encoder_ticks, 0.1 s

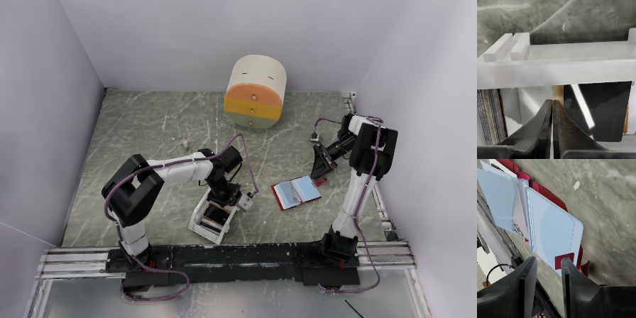R joints -17 134 94 -88 -39 -50, 289 -303 37, -27 74 -61, 21 -58 -79, 23. L joints -49 103 65 -47 26 70, 177 36 33, -28 -35 -89, -86 51 7, 0. Camera -175 35 938, 51 -5 -86, -3 -100 4
1859,3575,3118,1051,1602,1478,23,1496,3225,2790,1510,2345,2848,0

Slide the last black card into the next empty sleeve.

1859,3575,3118,1051,1602,1478,24,1494,3223,2787,1516,2334,2841,0
